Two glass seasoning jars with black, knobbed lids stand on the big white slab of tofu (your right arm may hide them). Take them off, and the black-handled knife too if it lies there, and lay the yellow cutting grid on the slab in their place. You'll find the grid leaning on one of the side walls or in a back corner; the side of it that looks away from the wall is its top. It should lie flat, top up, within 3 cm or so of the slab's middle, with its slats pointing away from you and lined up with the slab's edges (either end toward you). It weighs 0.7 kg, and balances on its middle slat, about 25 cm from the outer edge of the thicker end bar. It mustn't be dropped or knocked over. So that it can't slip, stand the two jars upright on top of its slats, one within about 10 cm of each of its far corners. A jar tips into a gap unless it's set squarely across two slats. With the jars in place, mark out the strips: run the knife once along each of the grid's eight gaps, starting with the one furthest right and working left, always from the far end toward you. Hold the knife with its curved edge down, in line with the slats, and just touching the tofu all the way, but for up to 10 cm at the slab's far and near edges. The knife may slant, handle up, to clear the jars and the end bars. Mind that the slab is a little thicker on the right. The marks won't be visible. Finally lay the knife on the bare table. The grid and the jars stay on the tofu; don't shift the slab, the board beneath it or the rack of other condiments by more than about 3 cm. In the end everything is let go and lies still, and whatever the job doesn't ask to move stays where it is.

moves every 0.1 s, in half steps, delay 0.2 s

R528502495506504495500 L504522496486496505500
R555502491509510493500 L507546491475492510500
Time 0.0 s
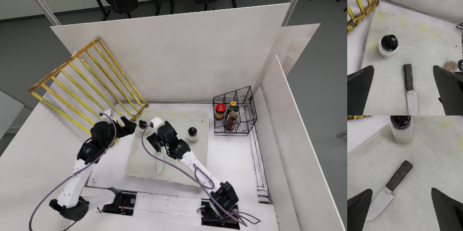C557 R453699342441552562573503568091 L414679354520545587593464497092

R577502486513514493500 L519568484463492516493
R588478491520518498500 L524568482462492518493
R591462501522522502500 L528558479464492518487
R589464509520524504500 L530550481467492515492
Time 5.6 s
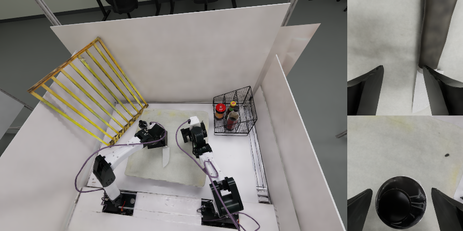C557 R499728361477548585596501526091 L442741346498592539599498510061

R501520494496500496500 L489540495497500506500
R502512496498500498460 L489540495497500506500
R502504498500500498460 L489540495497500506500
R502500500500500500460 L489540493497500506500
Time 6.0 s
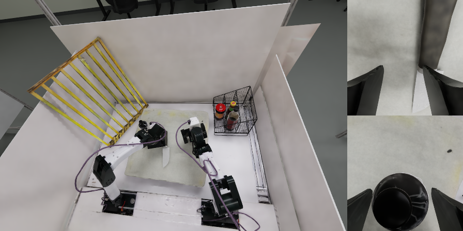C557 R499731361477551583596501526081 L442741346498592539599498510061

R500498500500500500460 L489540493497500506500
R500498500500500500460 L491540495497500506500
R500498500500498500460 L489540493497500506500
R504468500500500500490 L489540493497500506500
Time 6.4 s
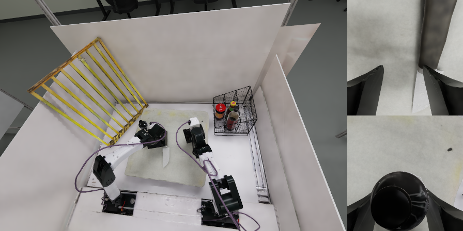C557 R499732361477551583597500526065 L442741346498592539599498510061

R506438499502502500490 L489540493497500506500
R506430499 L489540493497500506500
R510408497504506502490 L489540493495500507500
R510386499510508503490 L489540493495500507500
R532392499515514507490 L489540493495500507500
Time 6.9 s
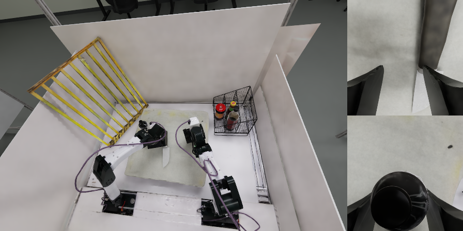C557 R499731359478556580597500526065 L443741347498592539599498510061

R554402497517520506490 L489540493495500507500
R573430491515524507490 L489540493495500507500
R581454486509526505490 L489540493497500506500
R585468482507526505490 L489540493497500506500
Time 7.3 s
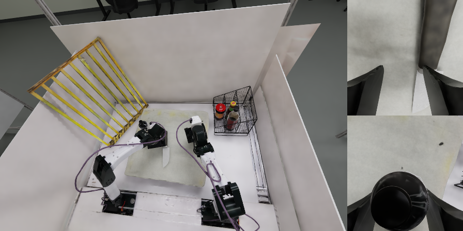C557 R505724357483555582598500521065 L443741347498592539599498510061

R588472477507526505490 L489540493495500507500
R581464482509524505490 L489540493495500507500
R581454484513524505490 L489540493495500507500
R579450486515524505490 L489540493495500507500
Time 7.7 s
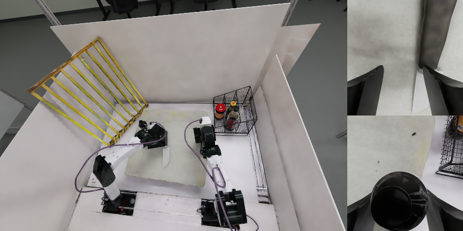C557 R519725354494557582600501507065 L443741347498592539599498510061

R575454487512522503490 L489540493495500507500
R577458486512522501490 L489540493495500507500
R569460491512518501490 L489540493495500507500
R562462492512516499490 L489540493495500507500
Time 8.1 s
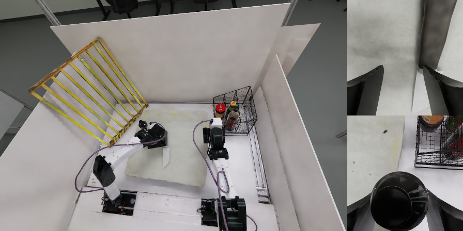C557 R532723352504556583600500495065 L443741347498592539599498510061

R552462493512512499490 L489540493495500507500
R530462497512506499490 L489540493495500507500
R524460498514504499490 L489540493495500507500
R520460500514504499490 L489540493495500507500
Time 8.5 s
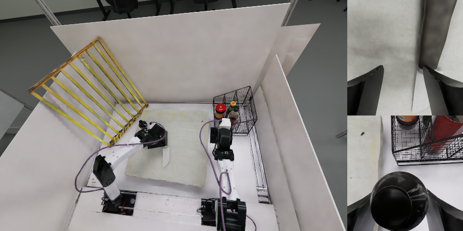C557 R541723351512556582599500485065 L443741347498592539599498510061

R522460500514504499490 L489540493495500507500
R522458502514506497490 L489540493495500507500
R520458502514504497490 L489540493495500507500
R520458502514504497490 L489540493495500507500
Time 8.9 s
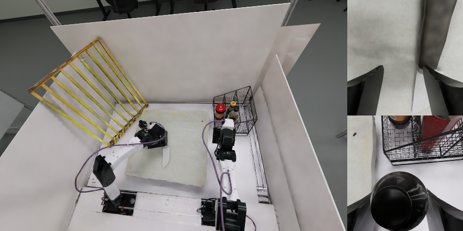C557 R545724350514556582598500482065 L443741347498592539599498510061

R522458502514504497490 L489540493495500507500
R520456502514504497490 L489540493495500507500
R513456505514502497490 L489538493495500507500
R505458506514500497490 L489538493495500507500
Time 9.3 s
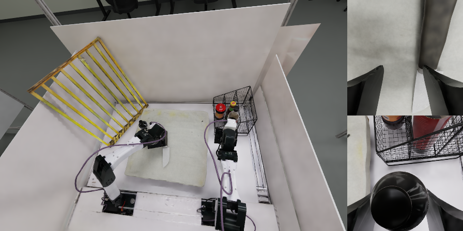C557 R548724349517556581598500480065 L443741347498592539599498510061

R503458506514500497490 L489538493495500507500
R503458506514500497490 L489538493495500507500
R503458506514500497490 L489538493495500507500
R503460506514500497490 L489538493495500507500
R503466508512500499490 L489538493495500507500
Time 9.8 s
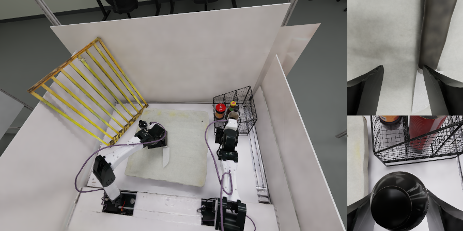C557 R548723349517555582598500479065 L443741347498592539599498510061

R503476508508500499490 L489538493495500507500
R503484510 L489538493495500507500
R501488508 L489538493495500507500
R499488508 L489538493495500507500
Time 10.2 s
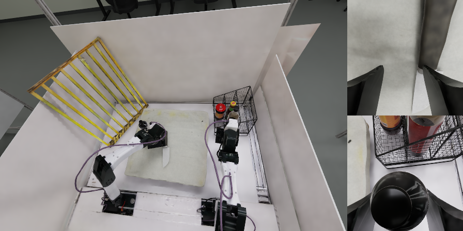C557 R548720349518553583598500479065 L443741347498592539599498510061

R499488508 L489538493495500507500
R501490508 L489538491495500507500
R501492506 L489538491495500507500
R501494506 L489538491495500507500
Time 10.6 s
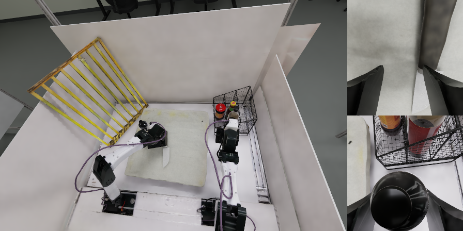C557 R548719349518552584598500479065 L443741347498592539599498510061

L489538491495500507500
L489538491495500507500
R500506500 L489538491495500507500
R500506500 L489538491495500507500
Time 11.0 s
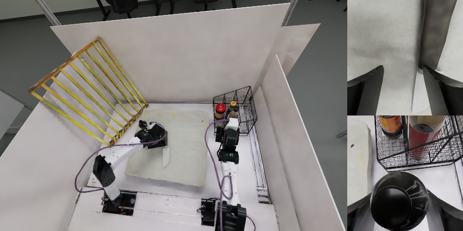C557 R548718350518550585598500480065 L443741347498592539599498510061

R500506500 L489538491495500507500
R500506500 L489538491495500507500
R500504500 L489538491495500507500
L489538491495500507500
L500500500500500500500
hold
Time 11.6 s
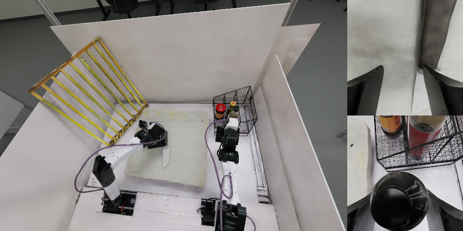C557 R548718350518551584598500480065 L443741347498592539599498510061

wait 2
L493482493494500505500
L489464487491500511500
L506452499491504509500
L521446514495506507500
L530454519496508504500
L525466514496508504500
L510480501495506507500
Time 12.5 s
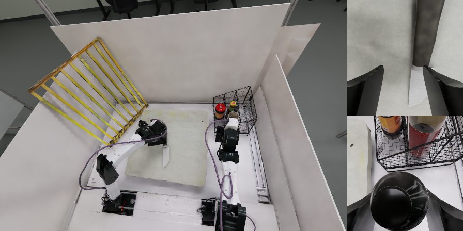C557 R548718350518551584598500480065 L447735350497592538600499510061

L506482499496506504500
L508484501496506502500
L513482507500506502500
L515484509500506500500
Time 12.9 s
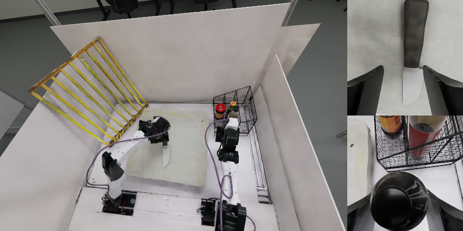C557 R548718350518551584598500480065 L449733352496593536600501508061

L513484507500506500500
L513484505500506500500
L513484507500506500500
L511484505500506500500
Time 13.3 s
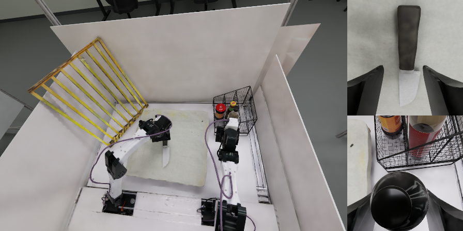C557 R548718350518551584598500480065 L452733354496593537600501508061

L506486499
L502486496
L499486494
L502486496
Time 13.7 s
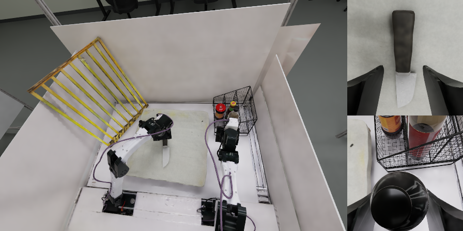C557 R548718350518551584598500480065 L453733355496593537600501507061

L502484496
L502486498
L502492498
L500496498
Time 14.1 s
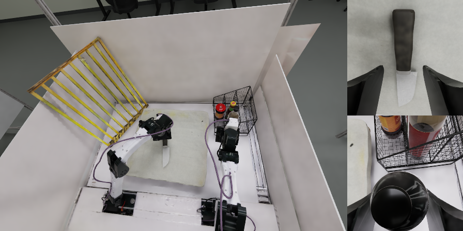C557 R548718350518551584598500480065 L453732355497593537600501506061

hold
hold
hold
hold
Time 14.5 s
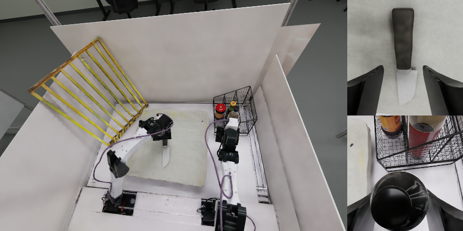C557 R548718350518551584598500480065 L453732354497593536600502505061

L503516514504500496500
L507532527505500493500
L507534527505500493500
L500546520
L493548515502498500500
L487550511
L487536511
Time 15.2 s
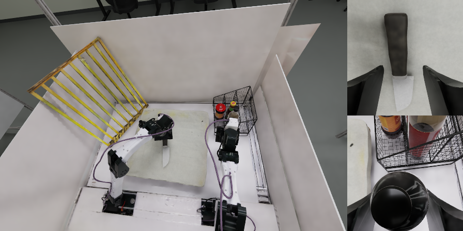C557 R548718350518551584598500480065 L455737356499593537600500503061

L489528511502498500500
L489522509
L489522507
L486526503500498500500
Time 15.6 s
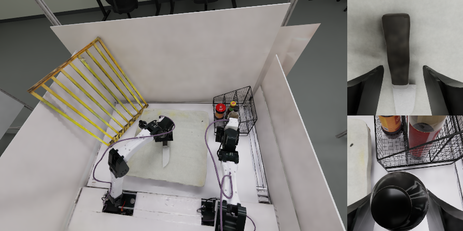C557 R548718350518551584598500480065 L454741356498593537600501503061

L486520503
L488514505
L488514505
L486512505
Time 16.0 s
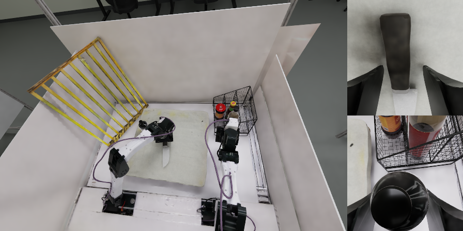C557 R548718350518551584598500480065 L454744356498593536600501502061

L486508505
L489502507
L488502505
L488502505
